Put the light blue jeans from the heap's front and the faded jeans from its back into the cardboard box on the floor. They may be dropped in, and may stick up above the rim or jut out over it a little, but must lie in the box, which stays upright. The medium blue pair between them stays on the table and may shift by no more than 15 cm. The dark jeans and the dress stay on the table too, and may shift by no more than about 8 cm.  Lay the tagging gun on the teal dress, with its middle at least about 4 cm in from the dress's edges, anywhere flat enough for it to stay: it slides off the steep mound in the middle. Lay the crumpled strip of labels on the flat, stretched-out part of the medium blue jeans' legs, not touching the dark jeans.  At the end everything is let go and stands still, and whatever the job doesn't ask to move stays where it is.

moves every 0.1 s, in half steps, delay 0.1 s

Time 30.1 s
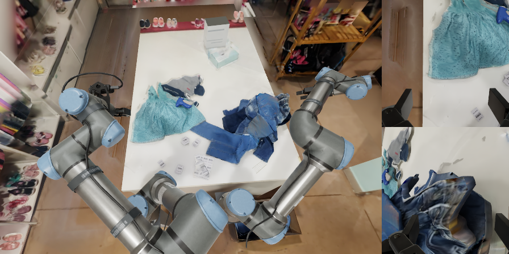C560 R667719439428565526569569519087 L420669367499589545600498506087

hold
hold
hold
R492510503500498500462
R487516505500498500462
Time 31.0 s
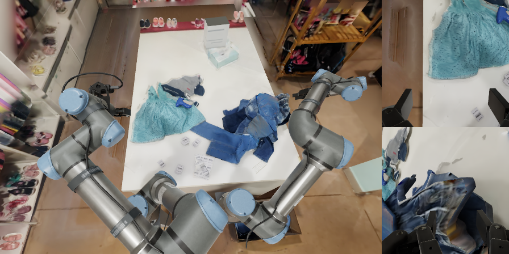C560 R664722440428565525569569520049 L420669367499589545600498506087

R489512505
R490508505
R490506505
R492506503
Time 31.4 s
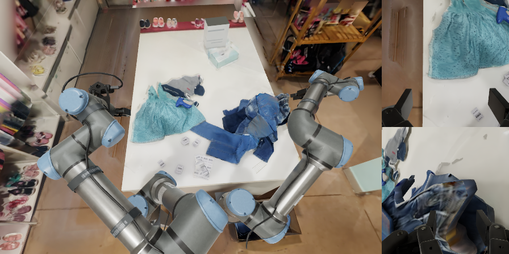C560 R662724441428565525569569519049 L420669367499589545600498506087

R492506503
R492506503
R494504503
R494502503
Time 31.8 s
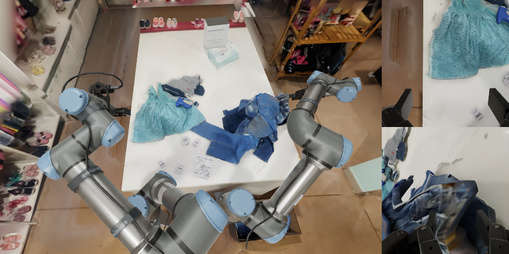C560 R661725442428565525569569519049 L420669367499589545600498506087

R496502502
R494504503
R496502502
R496500500500500502460
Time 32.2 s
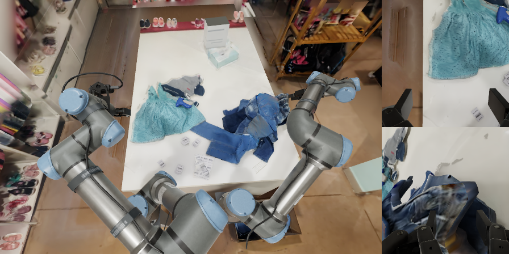C560 R660726442428565525569569519049 L420669367499589545600498506087

R500498500500500502460
R500498500500500500460
R502500500500500500468
R502502500500500500482
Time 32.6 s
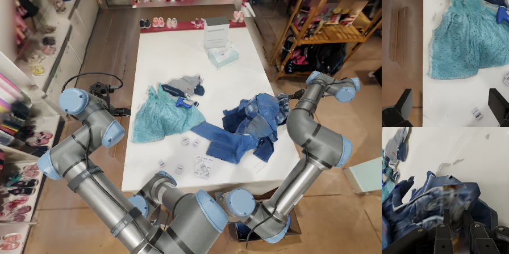C560 R660726442428565525569569519009 L420669367499589545600498506087

R500500498500500500490
R500502500500500500490
R500502500500500500490
hold
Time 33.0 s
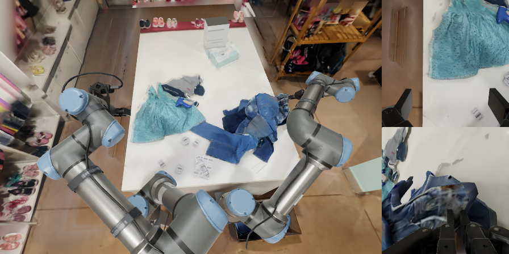C560 R660726442428564525569570519009 L420669367499589545600498506087

hold
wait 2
R502492504
R505484508
R505486506
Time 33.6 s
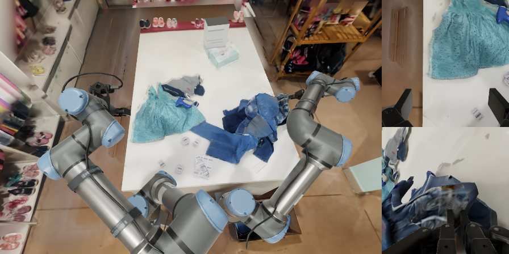C560 R661725443428564525569570519009 L420669367499589545600498506087

R502494504
hold
hold
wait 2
R512470519504502483490
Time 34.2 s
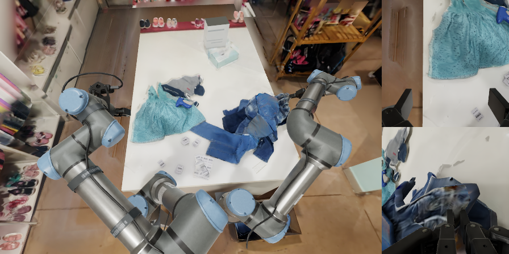C560 R661724443428564525569570519010 L420669367499589545600498506087

R524440540509502469490
R532414555511504457490
R532412555511502457490
R532412553511504457490
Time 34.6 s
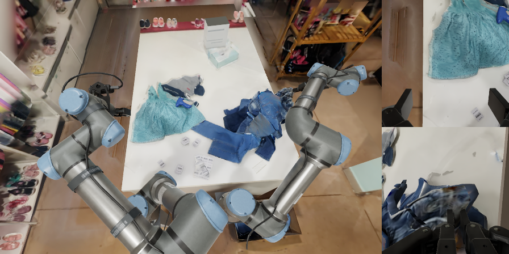C560 R666713451444577530583551521009 L420669367499589545600498506087

R532412551511502457490
R533412541510504459490
R534414533509504457490
R540404514510506463490
